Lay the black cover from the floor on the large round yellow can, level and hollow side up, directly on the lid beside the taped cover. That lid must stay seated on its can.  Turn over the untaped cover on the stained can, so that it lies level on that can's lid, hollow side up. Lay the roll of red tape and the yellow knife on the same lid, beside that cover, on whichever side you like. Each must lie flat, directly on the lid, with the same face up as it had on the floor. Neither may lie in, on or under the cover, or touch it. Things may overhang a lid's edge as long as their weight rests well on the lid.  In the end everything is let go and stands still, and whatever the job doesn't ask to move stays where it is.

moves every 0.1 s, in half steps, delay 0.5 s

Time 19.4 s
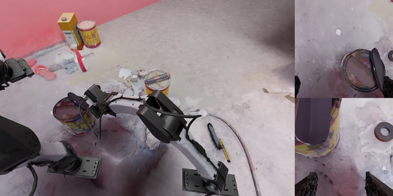C554 R437668354451578538560499580054 L376604345465585540575500567093

R636458491498502518495
R636464489498502520495
R635470485500504520500
R633474485502504520500
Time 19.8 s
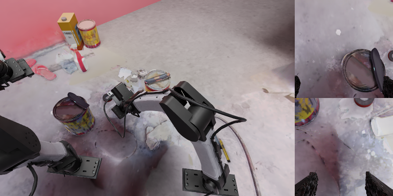C554 R466669352456583534565503576054 L376604345465585540575500567093

R631478481504504522500
R631482481506504522500
R633488479510504521500
R633490479512504519500
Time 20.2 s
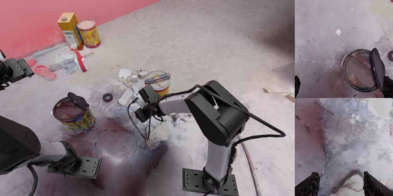C554 R494673347458586529570511571050 L376604345465585540575500567093

R630494475516506519500
R630498475520506516500
R632502469523506514500
R632506469527506511500
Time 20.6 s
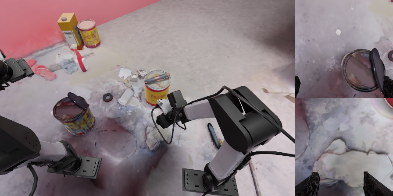C554 R521678340457587527576518562050 L376604345465585540575500567093

R633514463529506509500
R630522455529506507500
R630524449532508503500
R628522451536508498500
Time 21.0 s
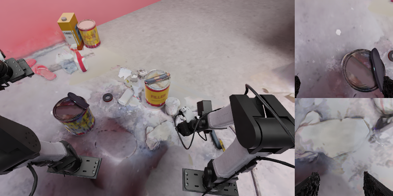C554 R547684332457585531583524551050 L376604345465585540575500567093

R634522457541512492500
R638522456543514488500
R620520452543514486500
R606518454541516486500
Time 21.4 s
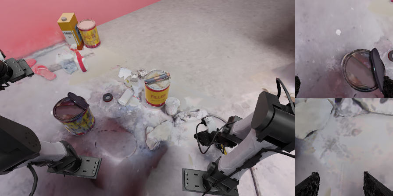C554 R572690323460581542589525538050 L376604345465585540575500567093

R579512464539514486500
R566508472537516486500
R543500488533514489500
R534494499529512489500
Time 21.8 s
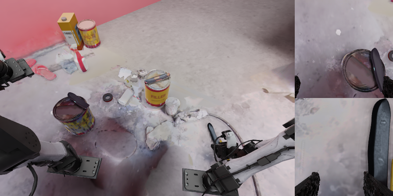C554 R596699313471576559595516526050 L376604345465585540575500567093

R525484510523506490500
R521478512517504492500
R517474510516504496500
R513476509514504501500
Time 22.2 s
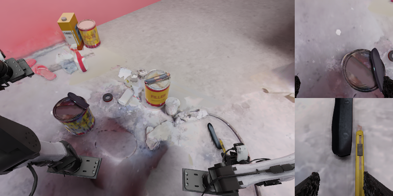C554 R608705305482570569598508517050 L376604345465585540575500567093

R509476509512504503500
R507476507512504503500
R507478505510502503500
R506482503508502501500
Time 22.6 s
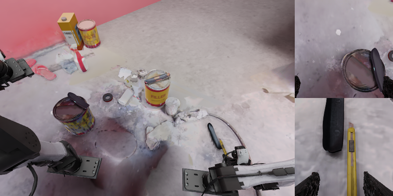C554 R611707304489566575599502514050 L376604345465585540575500567093

R504486504
R500490502
R500492500
R502496500
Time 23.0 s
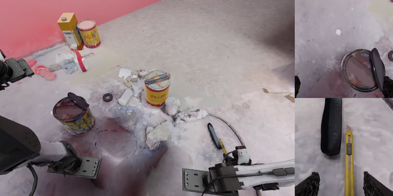C554 R612706305490563577599501513050 L376604345465585540575500567093

hold
hold
hold
R502508500
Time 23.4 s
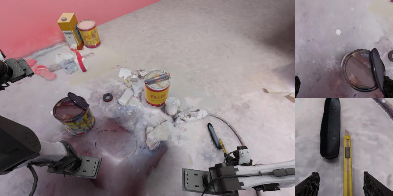C554 R612705305490561579599501512050 L376604345465585540575500567093

R506516499
R510528499
R510540499
R500550498
R496554498
R498550498
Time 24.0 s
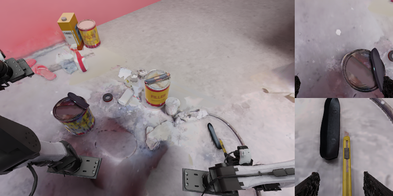C554 R612704306490561579599501512050 L376604345465585540575500567093

R500546498
R500540498
R498538498
R498534498
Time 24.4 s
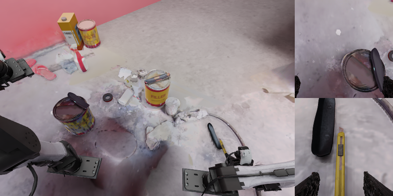C554 R615707306490561579599501512050 L376604345465585540575500567093

R498530498
R498526498
R496524498
R494522499
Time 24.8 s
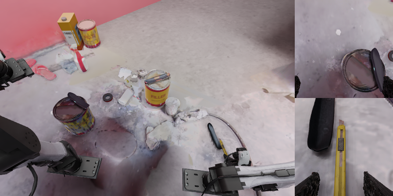C554 R615713306489561579599502512050 L376604345465585540575500567093

R494520497
R494520497
R494520499
R494520499
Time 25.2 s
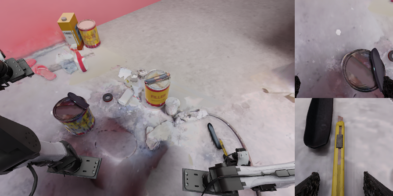C554 R615715306489561579599502512050 L376604345465585540575500567093

R494514499
R500508498
R500508496
R498508496
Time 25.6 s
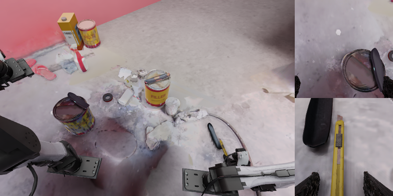C554 R615715306489561579599501512050 L376604345465585540575500567093

R498508496
R498508496
R498508496
R498508496
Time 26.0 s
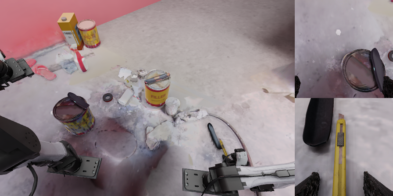C554 R615716306490560580599501512050 L376604345465585540575500567093

R498508496
R498508496
R498508496
R498508496494500501460
R498506496494500501460
R500506496494500501476
R502506496494500499494
R504506496494500499494
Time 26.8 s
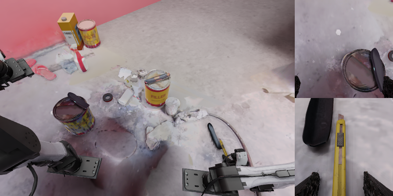C554 R615716306490559580599500512050 L376604345465585540575500567093

R504506496494500499495
R506506495
R504504496
R504504496
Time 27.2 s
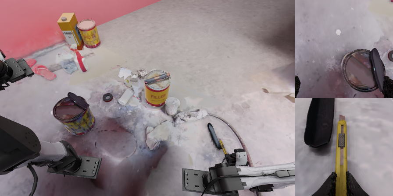C554 R614716306490558581599501512013 L376604345465585540575500567093

R506504495
R506488495
R506472495
R504452498494496499490
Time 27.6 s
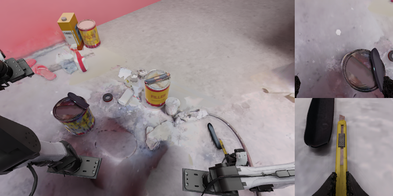C554 R614716306490558581599501511013 L376604345465585540575500567093

R500432502496494502490
R468406523495484515490
R430382547497474526490
R376370570496464537490
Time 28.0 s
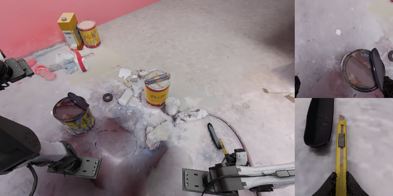C554 R614716306490558580599501511013 L376604345465585540575500567093

R343372580492462543490
R319384578490464545490
R312394575490468543490
R314402568492474537490
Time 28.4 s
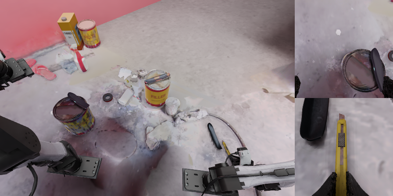C554 R617711304490570571599498516013 L376604345465585540575500567093

R318406566493478533490
R317410564497484528490
R321416564498486524490
R323418563502490522490
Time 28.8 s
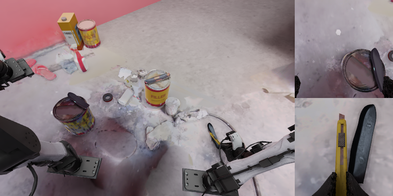C554 R597695315468576557591508540013 L376604345465585540575500567093

R327420565506494520490
R327422561508498517490
R325424557510498515490
R325424557512500515490
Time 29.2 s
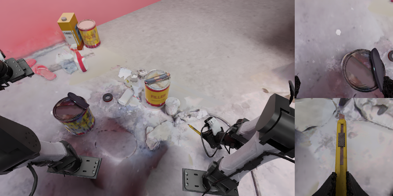C554 R570685325455579543580514558013 L376604345465585540575500567093

R326416567515500515490
R322410570520500516490
R319418560515498515490
R318428546513496515490
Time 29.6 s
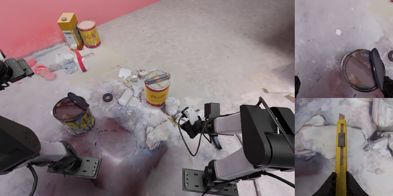C554 R543677332452580537573513567013 L376604345465585540575500567093

R317432538511496513490
R318434530511494513490
R317436524509494513490
R321444515507492511490
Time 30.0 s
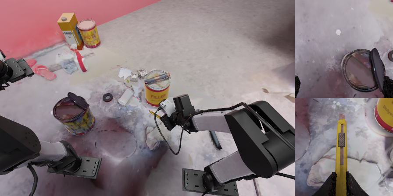C554 R516669340453578541571506571013 L376604345465585540575500567093

R322450507505490510490
R321454501503490510490
R321454495503488510490
R320458491501486510490
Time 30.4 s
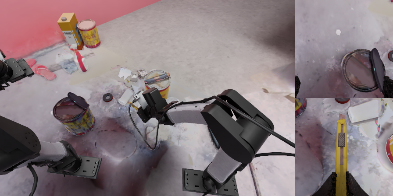C554 R487661348450573547569500573013 L376604345465585540575500567093

R322464485499486508490
R325474481497484508490
R329484474495484507490
R352500468492484505490
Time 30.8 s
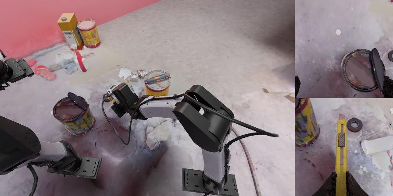C554 R462655352448568551567496574013 L376604345465585540575500567093

R376510464490484503490
R410526463488484501490
R428536467488484501490
R455540468488484501490
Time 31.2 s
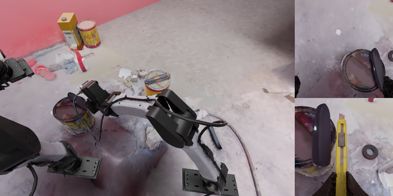C554 R432649355443562554565495576013 L376604345465585540575500567093

R467538469488484501490
R477518468490484503490
R475496470491486507490
R473484470493484509490
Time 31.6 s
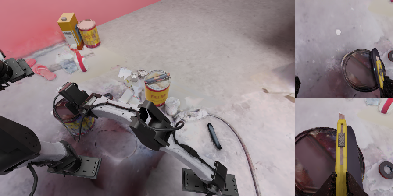C554 R409650354439559553563496578013 L376604345465585540575500567093

R473482470493484509490
R473482470493484509490
R473484470493484509490
R475486470493484509490
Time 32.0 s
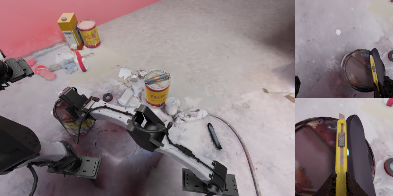C554 R408658354441562551563495578013 L376604345465585540575500567093

R479492472493486507490
R484494479494490505490
R491494489496494504490
R496494496
hold
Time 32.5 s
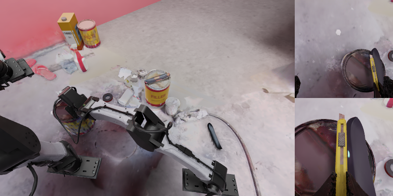C554 R407657353440562551562496578013 L376604345465585540575500567093

hold
R502498504
R502498504
R502498504
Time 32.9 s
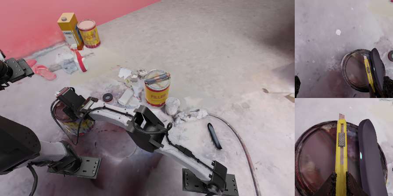C554 R405656350436561546558500581013 L376604345465585540575500567093

R502500504
R502498504
hold
R500506502
R498512502
R496520502
R494528505
R494540505
R494550503
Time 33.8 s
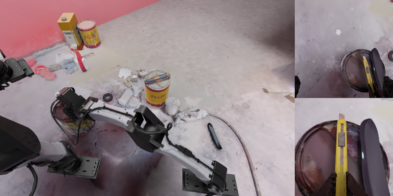C554 R404656350436562545558500582013 L376604345465585540575500567093

R498560502
R500560502
R500554500
R498544502
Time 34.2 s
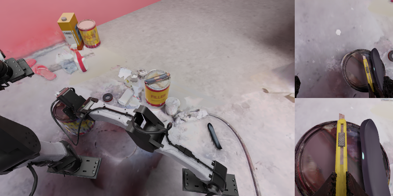C554 R404657350435561546558501582013 L376604345465585540575500567093

R498536502
R498534502
R500534500
R502536500
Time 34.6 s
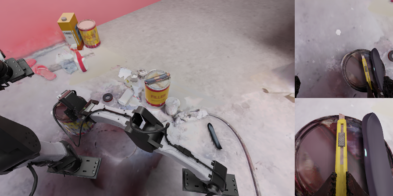C554 R404662350435561546558500582013 L376604345465585540575500567093

R502534500
R502532500
R500528500
R500528500
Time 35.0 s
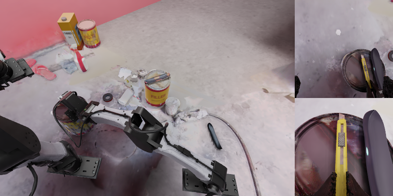C554 R403663350435560546558501582013 L376604345465585540575500567093

R502526500
R502516500
R500504500
hold
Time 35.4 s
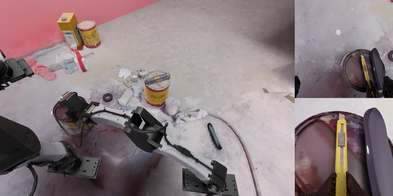C554 R404664350435560546558501582013 L376604345465585540575500567093

R502504500
R502504500
R502504500
R502504500
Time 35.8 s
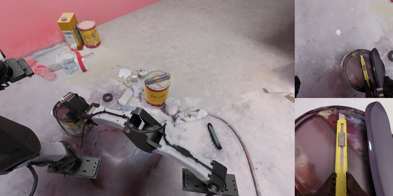C554 R404667350435561546558501582013 L376604345465585540575500567093

R502504500
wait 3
R502504500500500498514
R500502500500500498510
R500502500500500498508
hold
R500488500
R502476500
R502460500
R502446500
R512428501498500498500 L505510508496508502500
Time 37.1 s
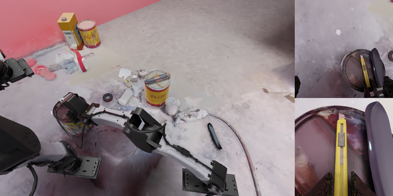C554 R404667350435561546558501581023 L376604345465585540575500567093

R524414502496500498500 L512522517492516503500
R569416503487504493500 L524550538482532504500
R605404504481506494500 L532578557474548505500
R646410510475510490506 L536614583464564505500
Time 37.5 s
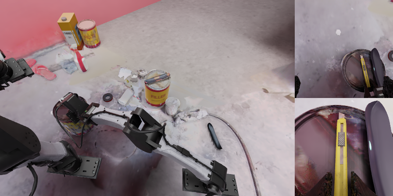C554 R404667350436562545558500581023 L376604345465585540575500567093

R663416520473516495506 L536636601458574506500
R671436520474518497508 L541644615462578504500
R672456507473516495505 L546642618468580501500
R667468498475516494508 L553640613476578498500
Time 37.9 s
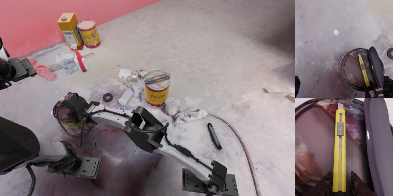C554 R407667349439566543558500582023 L378604347466585541578501563093

R662472494478516496505 L563638612483578496500
R664474494480516498507 L575632611491574493500
R664476494482516498505 L583628610495572490500
R664480494484516500508 L591628606501568488500
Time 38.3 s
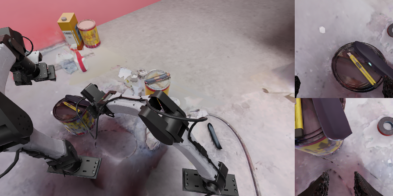C554 R437664350452580536566506575031 L386624363480592533595511528093

R662486492486516499505 L595628605505566485500
R660492490490514499508 L598630597509562485500
R658494493492512499505 L599634591511560485500
R654496493494510501508 L600640581512556483500
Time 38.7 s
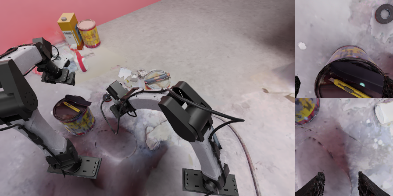C554 R466669349462588528574511566040 L395646378493596526599509492093

R652496495498510502505 L600644573514554483500
R652500493500508502507 L586638560515548485500
R650504491500508502505 L575632549517544484500
R650508491502506504505 L558614537515538487500
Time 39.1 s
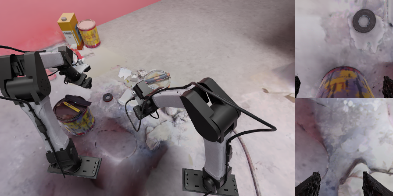C554 R495674347471593521583514554050 L409666393507596526593504463093

R650510491502506504500 L545602528515534488500
R650512489504504504500 L532580517511526489500
R648514490504502502500 L527566509509522491500
R647524484504502502500 L522546502505518491500
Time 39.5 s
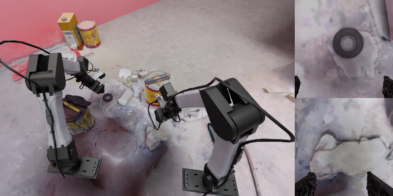C554 R520679345476596517589514543057 L421685401518595526583500444093

R648536476500500502500 L520534498501514494500
R645546466496500502500 L518528494499510494500
R643546466496500502500 L515530490497508494500
R631538481502498502500 L517532484495508494500
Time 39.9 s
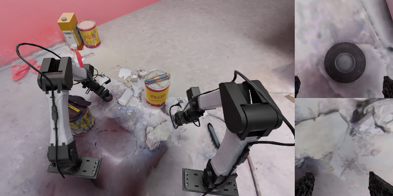C554 R550685342479597515595516529062 L426700406525592530574501433093

R622532492506496501500 L516534482493508495500
R596528495506494501500 L514530483493506495500
R576526493504494502500 L511520489496504496500
R546520496504494502500 L508506495
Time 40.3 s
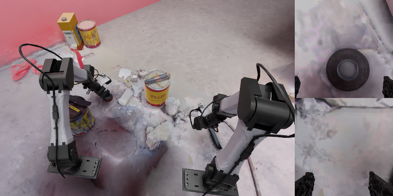C554 R576693337481597513597517517062 L427701408527591533572504431093

R530516499504496504500 L504498500
R514504503504494504500
R509496505504494502500
R503488506504496502500
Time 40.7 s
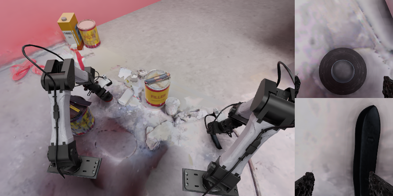C554 R597702334482597513598517511062 L428705406529591530570501429093

R503486506504496502500
R500486504
R500486504
R500486504
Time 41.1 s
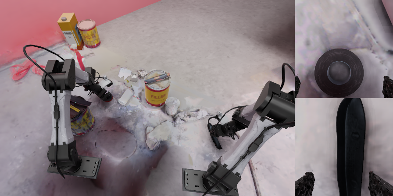C554 R601707333481597513598517511062 L429706406530591529570500428093

R500486504
R500488502
R500488500
R498490498
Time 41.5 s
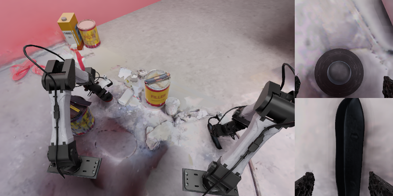C554 R602707333481597513598517512062 L429706406530591529570500428093

R500490500
R500492502
R500496500
hold
